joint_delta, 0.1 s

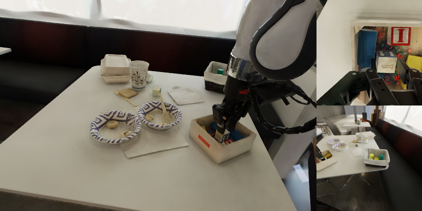R joints -3 10 -9 -160 6 170 11, 362 -82 55, 0 0 -100, 48 88 0, 38. Camera 312 409 397, 43 -73 -53, -84 -54 6

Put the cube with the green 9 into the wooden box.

R506458475560450393485502
